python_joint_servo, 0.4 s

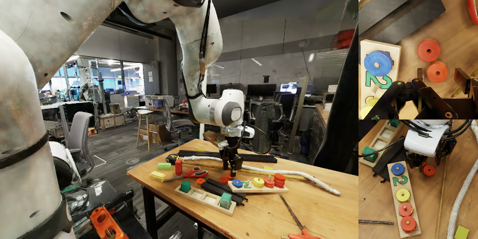R joints 0 41 3 -110 -4 151 30, 612 30 33, -2 0 -100, 42 91 -1, 48. Camera 62 -303 398, 63 75 -21, 76 -65 -3
arm.servo_j([-0.002, 0.722, 0.049, -1.920, -0.065, 2.634, 0.517])
arm.gripper.move(0.048)

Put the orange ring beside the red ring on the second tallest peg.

arm.servo_j([-0.001, 0.768, 0.046, -1.897, -0.071, 2.676, 0.515])
